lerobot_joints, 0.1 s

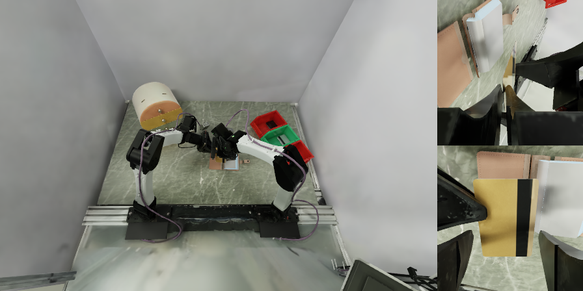R joints 44 102 73 -40 7 45, 274 -32 82, 35 18 -92, -2 -98 -20, 72. L joints -24 116 69 -9 55 -40, 312 -3 85, -3 -90 -44, 0 -44 90, 2. Camera -188 9 956, 52 -3 -85, -1 -100 3
{"right_j1.pos": 44.3, "right_j2.pos": 102.0, "right_j3.pos": 73.3, "right_j4.pos": -39.6, "right_j5.pos": 6.6, "right_j6.pos": 45.0, "right_grip.pos": 83, "left_j1.pos": -24.3, "left_j2.pos": 116.3, "left_j3.pos": 68.8, "left_j4.pos": -8.7, "left_j5.pos": 55.5, "left_j6.pos": -40.2, "left_grip.pos": 2}

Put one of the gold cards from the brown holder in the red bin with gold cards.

{"right_j1.pos": 44.2, "right_j2.pos": 101.9, "right_j3.pos": 74.2, "right_j4.pos": -40.4, "right_j5.pos": 7.0, "right_j6.pos": 44.3, "right_grip.pos": 83, "left_j1.pos": -24.3, "left_j2.pos": 116.3, "left_j3.pos": 68.8, "left_j4.pos": -8.7, "left_j5.pos": 55.5, "left_j6.pos": -40.2, "left_grip.pos": 0}
